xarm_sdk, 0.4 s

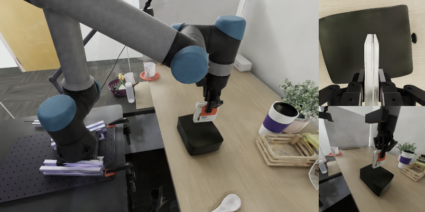R 528 -56 174, 0 0 -100, 10 99 0, 13. Camera 253 -451 577, 16 73 -67, 98 -22 0
arm.set_servo_cartesian([528.2, -55.6, 174.0, 180.0, 0.0, 174.1])
arm.set_gripper_position(131)

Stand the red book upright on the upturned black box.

arm.set_servo_cartesian([511.9, -60.1, 170.3, 180.0, 0.0, 180.2])
arm.set_gripper_position(1)
